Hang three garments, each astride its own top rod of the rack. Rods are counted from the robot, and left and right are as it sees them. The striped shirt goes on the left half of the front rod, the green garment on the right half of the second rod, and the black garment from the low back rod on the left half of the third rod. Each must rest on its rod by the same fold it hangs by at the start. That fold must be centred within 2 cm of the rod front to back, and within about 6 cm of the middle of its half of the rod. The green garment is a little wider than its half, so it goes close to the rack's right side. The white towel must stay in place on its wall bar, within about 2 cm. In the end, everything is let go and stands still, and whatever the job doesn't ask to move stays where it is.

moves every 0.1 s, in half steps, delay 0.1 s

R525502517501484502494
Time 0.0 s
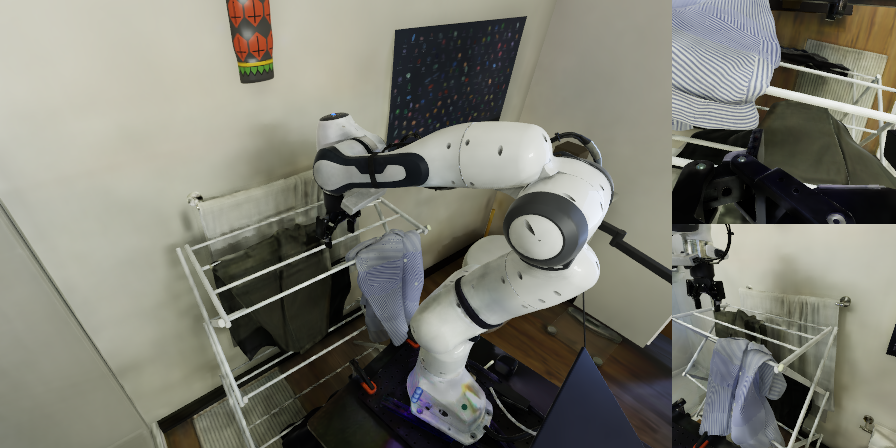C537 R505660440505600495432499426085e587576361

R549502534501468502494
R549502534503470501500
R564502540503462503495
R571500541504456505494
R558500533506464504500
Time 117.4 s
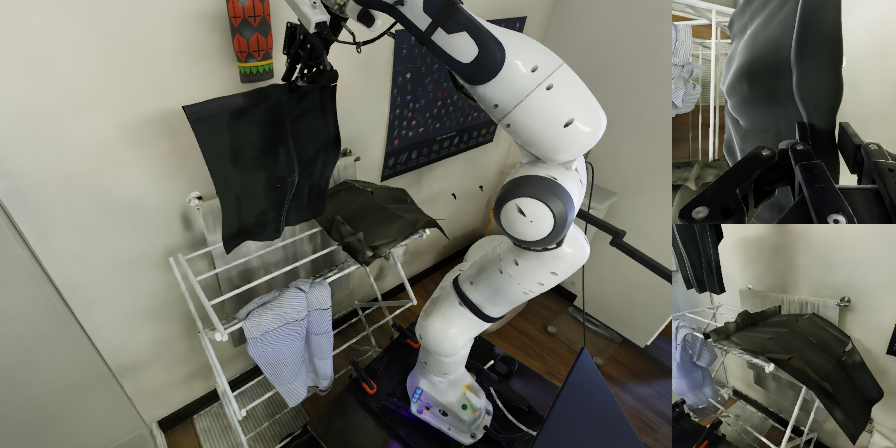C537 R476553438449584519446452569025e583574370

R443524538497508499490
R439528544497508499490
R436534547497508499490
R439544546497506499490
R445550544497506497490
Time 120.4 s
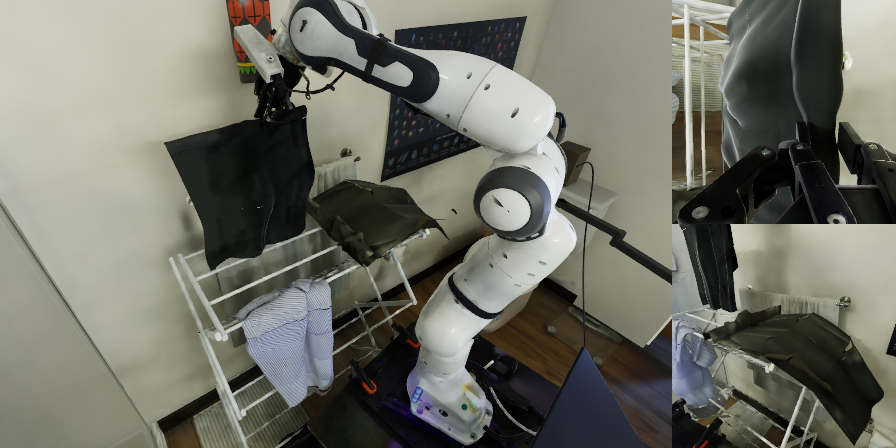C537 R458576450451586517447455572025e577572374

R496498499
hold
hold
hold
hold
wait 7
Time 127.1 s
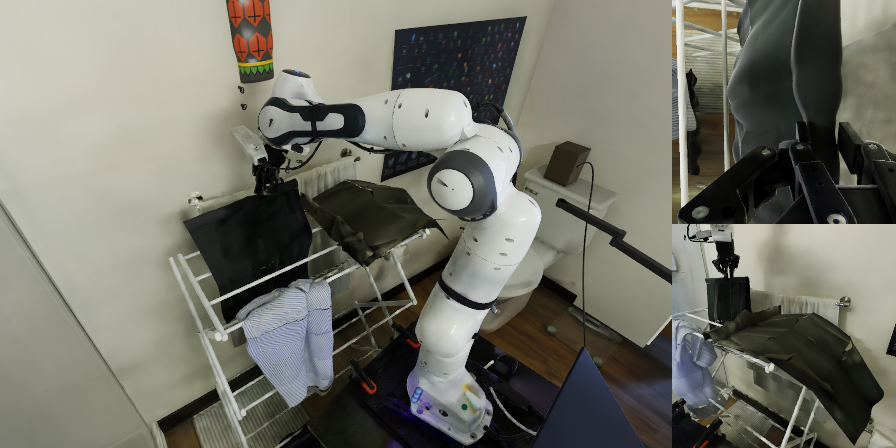C537 R448637464465594499443479579025e562572386

R500574494489498491490
R501578491487498492490
R501570491487498492490
R505578490487498492490
R505582490486498490490
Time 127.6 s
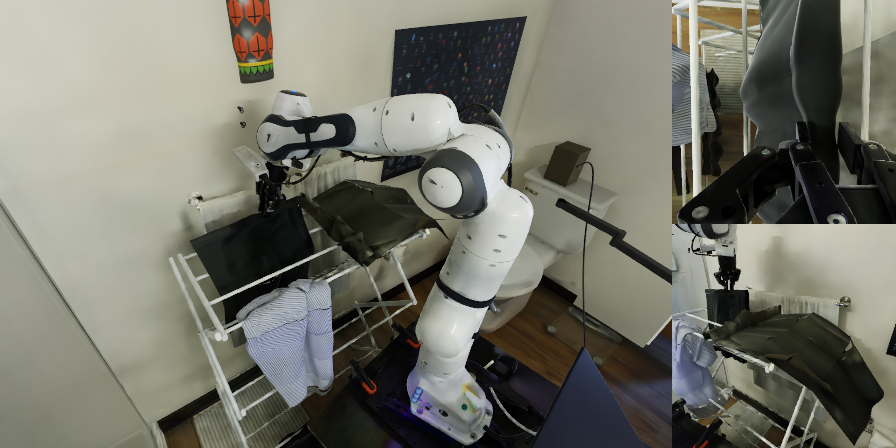C537 R449652461471595491442489581025e559573389

R503568491489498491490
R502568493489500493490
R500568494492500494490
R499570496492500496490
R499574496494498496490
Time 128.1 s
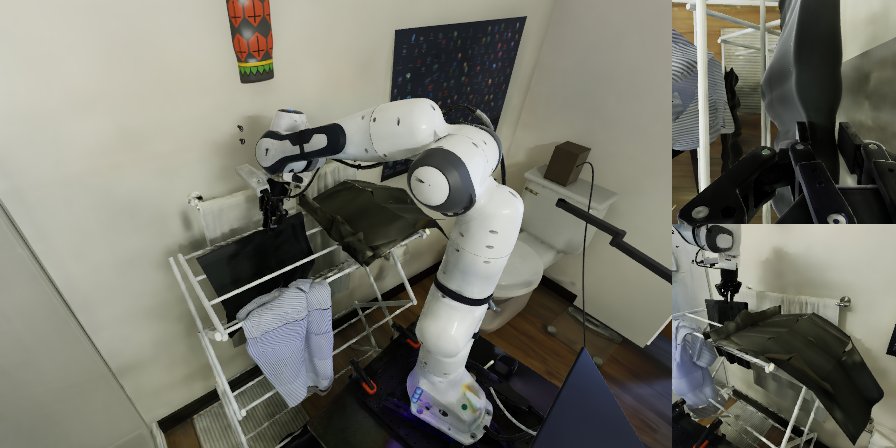C537 R451665459475596485442498581025e555574392

R496568499
R496562501
R494542502
R496536501
R496536501
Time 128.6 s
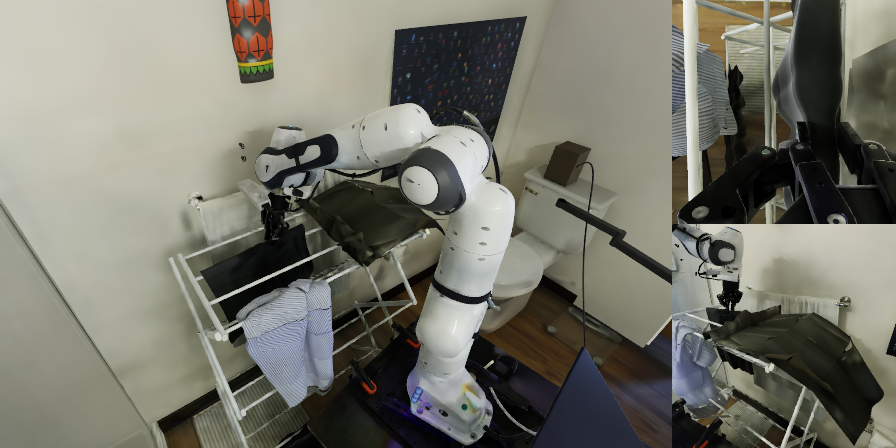C537 R451675459477596484441500581025e552575394

R496534501
R494526502
R494526502
R496526501
R496528501
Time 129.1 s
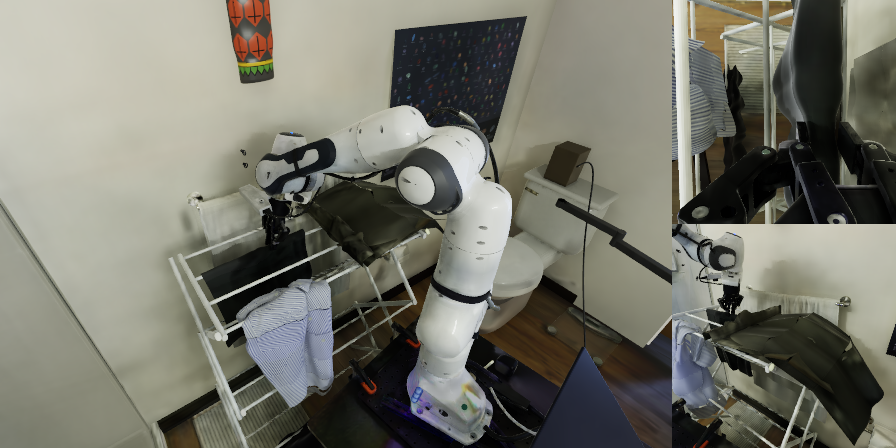C537 R451679459476596484442499581025e551575394

R496530501
R496530501
R496526501
R496520501
R497520499
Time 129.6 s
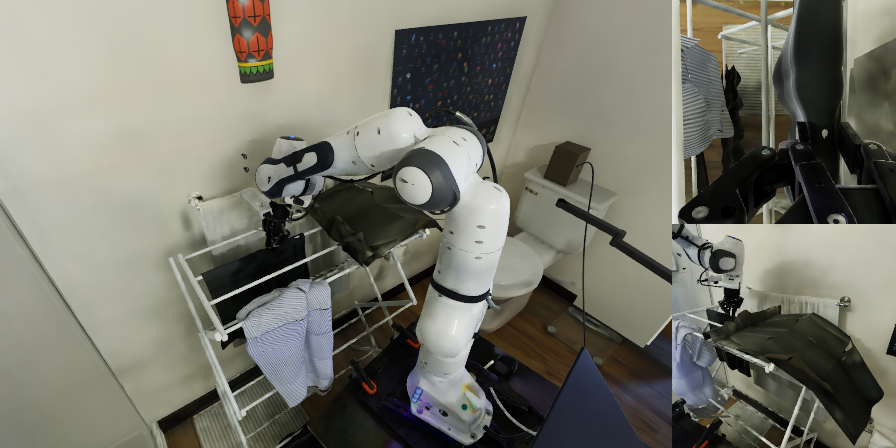C537 R451681459476596484442499581025e550575395

R497520499
R497520499
R497520499
R497518499
R497518499
R497518499
R497518499497498499535
R497518499497498499535
R497518499497498499534
R499512503500500500526
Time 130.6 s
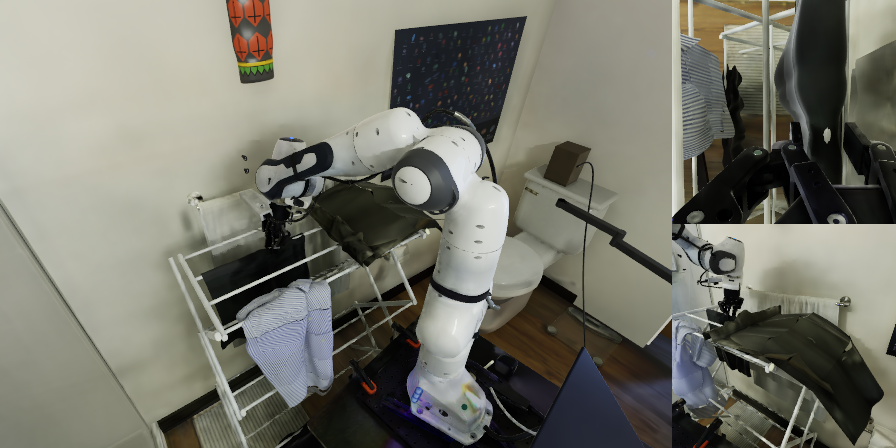C537 R451683459476596483441500581038e550576395

R497500503500500500517
R499492503501500502508
R499488503
R499488503
R500488500
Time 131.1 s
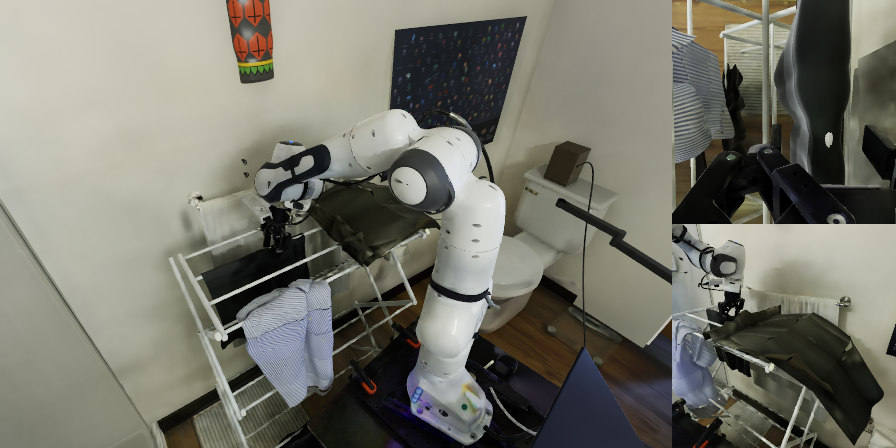C537 R451685459476596483441500581060e548576396

R502492499
R503494497
R503496497
R503500497
R511464501
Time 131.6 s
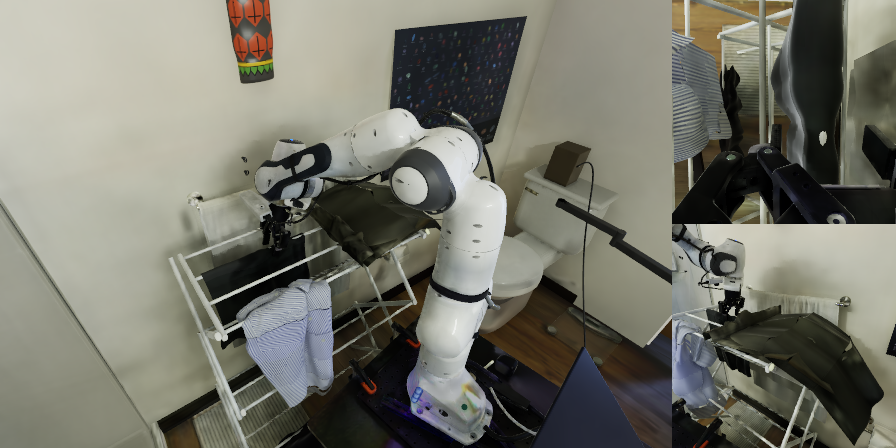C537 R450683460476596483441499581060e549576396

R516428505
R515396499501490496500
R508376493502480493500
R495394480507466489495
R482418472509456489495
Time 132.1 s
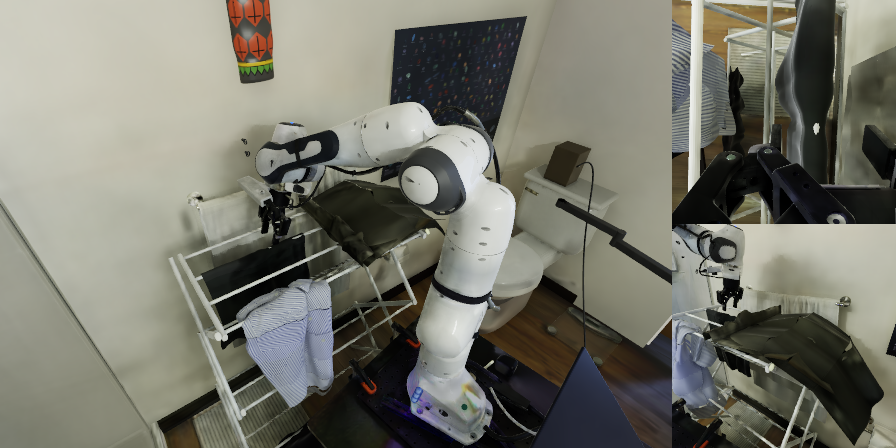C537 R451669459476595482437499577059e552575393

R471448465511450488495
R464464463510448486500
R461472467512446485500
R459474472513446487500
R457478472513446487495
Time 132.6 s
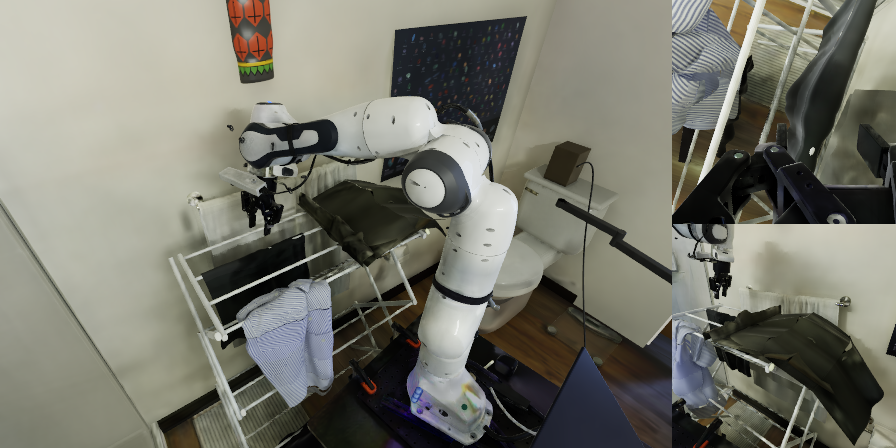C537 R446657450485597481416498554053e552574392

R455480473513446489495
R452486470515446489500
R451490466515446489500
R447500461514446491500
R444508458514446491500
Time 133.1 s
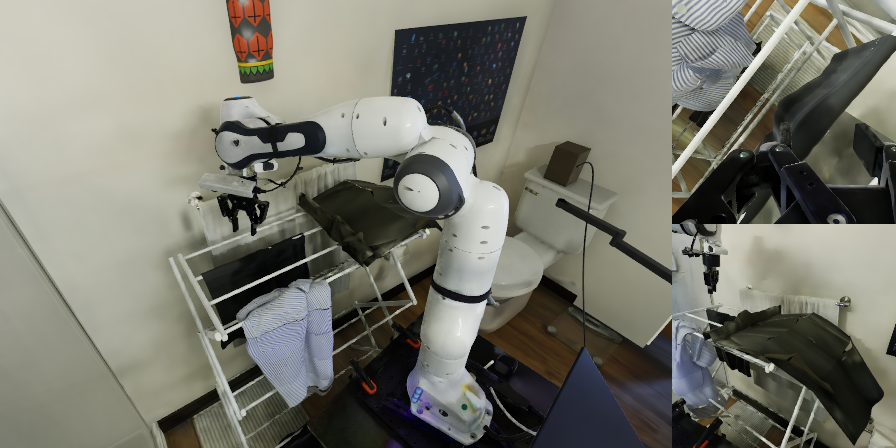C537 R438652441493599485403497523047e547576392

R442516458513446494500
R441520457513446494500
R438522455513446494500
R438520455513446496500
R438520453513446496500
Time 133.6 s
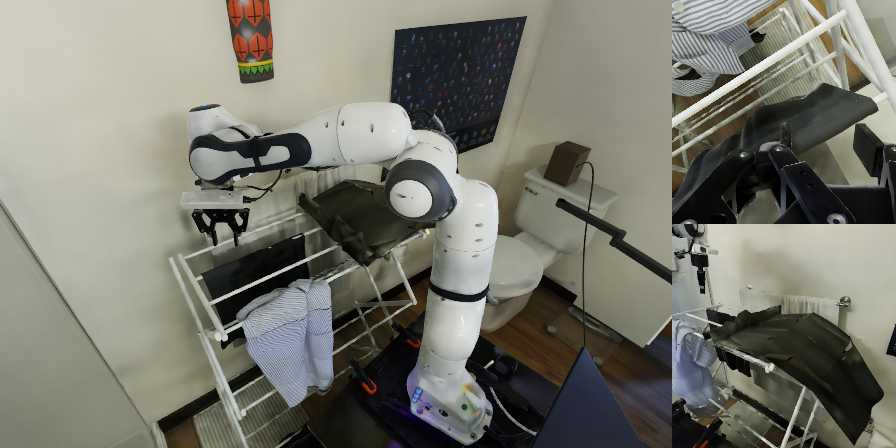C537 R428653429498599489401497489047e541578391

R436520454514446497500
R434522455514446497500
R432524455513446500500
R437536462513452500500
R442546471511460502500
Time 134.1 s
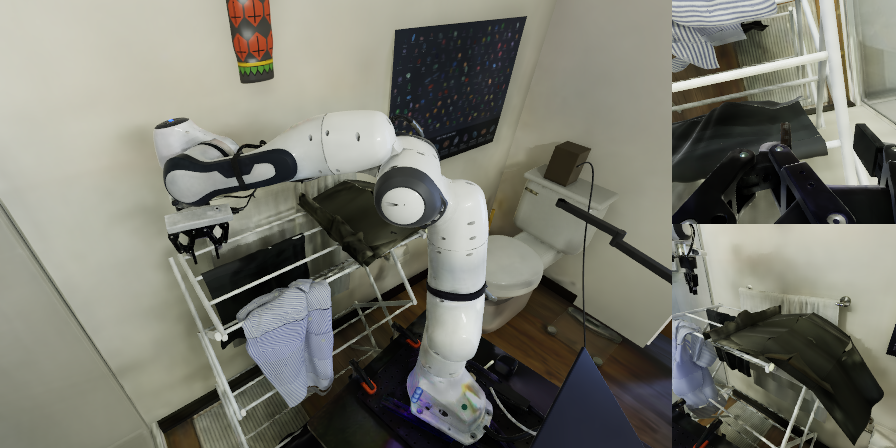C537 R418655416501600494410498457047e534580390

R447550482509468503500
R460540494509478501500
R470538506507486502500
R479536511507492502500
R482536515507496502500
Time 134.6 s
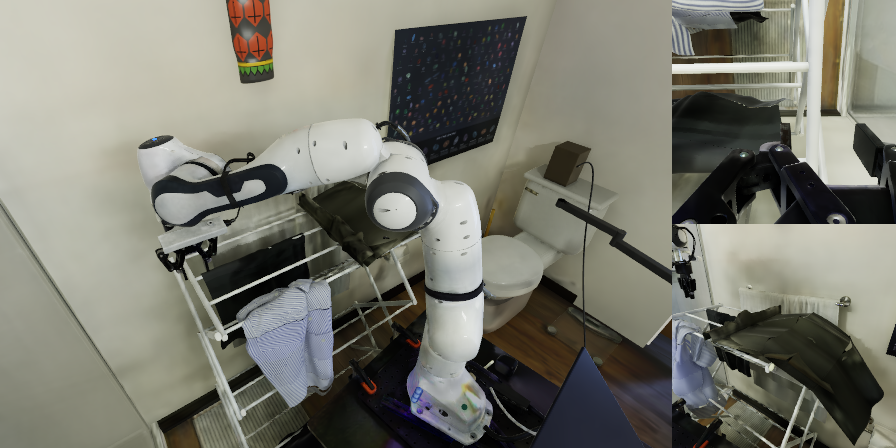C537 R413662411501600497418499442047e530582390

R486536513506496500500
R489536512506498500500
R489534510506498500500
R491534510505498503500
R491534510505498503500
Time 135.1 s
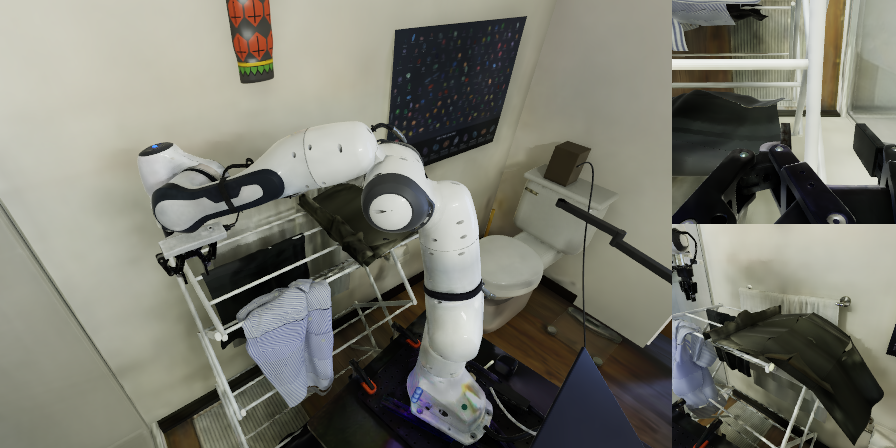C537 R412666412501600497419499442047e529583390

R492528509505498503500
R493522511
R493516511
R493514511
R493514511
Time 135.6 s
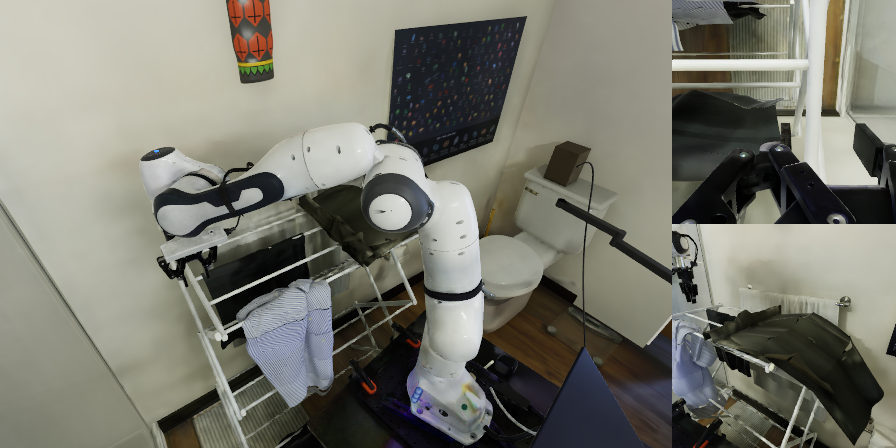C537 R412668411500600497419498442047e529583390

R493514511
R494512508
R496510506
R497504503
hold
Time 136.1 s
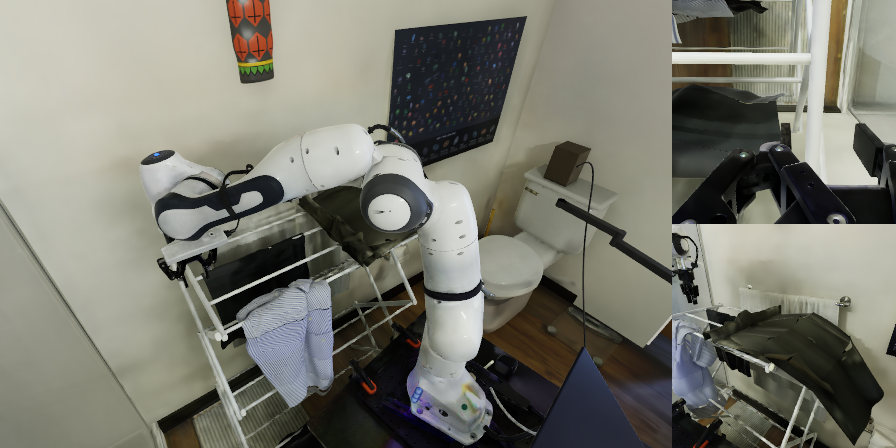C537 R411669413500600499419499441047e528583391

hold
hold
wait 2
R499518498
R497538499
R497556497
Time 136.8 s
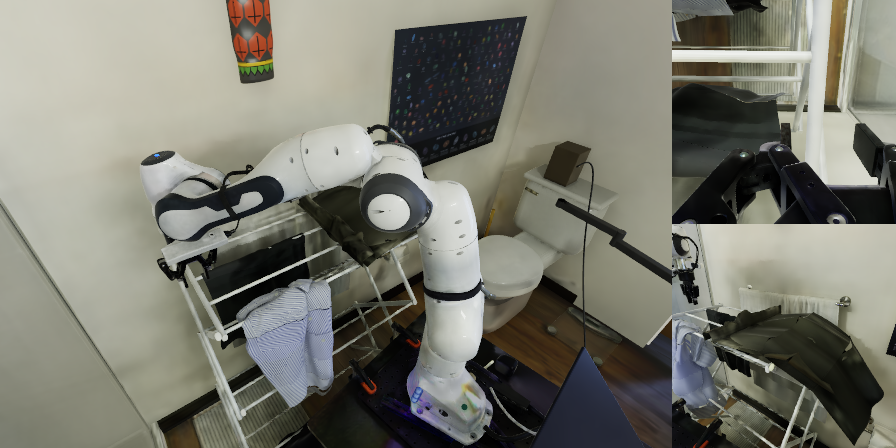C537 R411670413499600499420499441047e528584391

R499568496
R499566498
R501560497
R502552499
R502546499
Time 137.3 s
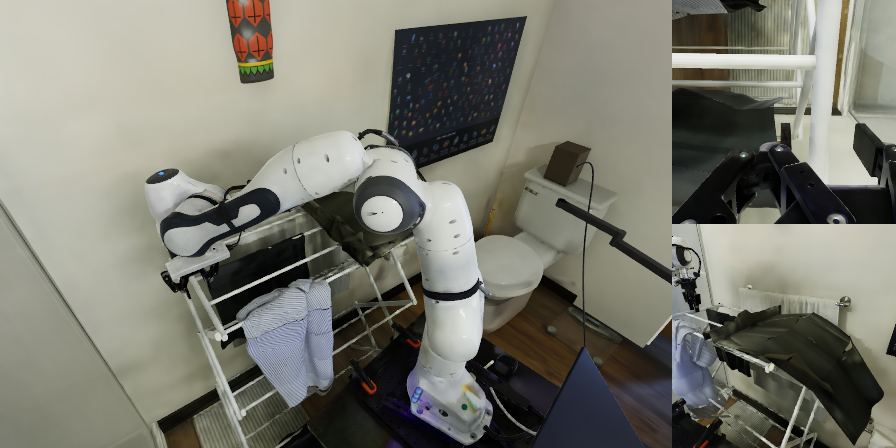C537 R410681412499600499420499440047e525585392

R502532499502502499460
R504518499502502499460
R504508499502502499460
R504504499502504499465
R502502499502504499475
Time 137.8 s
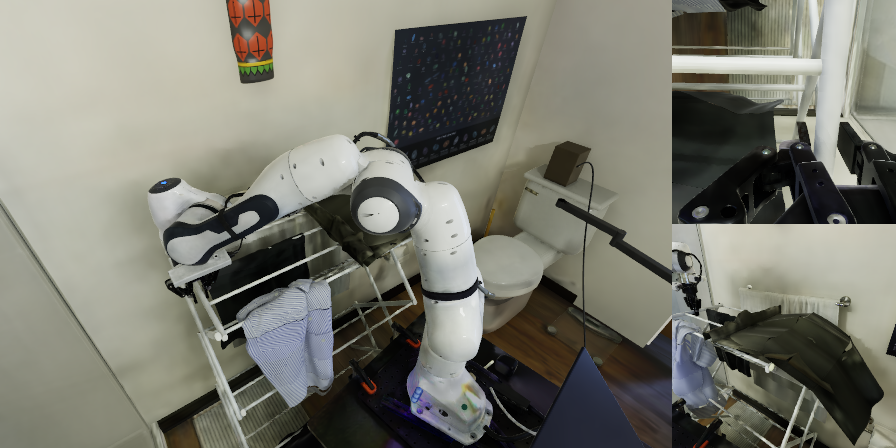C537 R410686413500600499420499440020e524586392

R501502496500504500485
R501502496500504500485
R501502496500504500485
hold
hold
hold
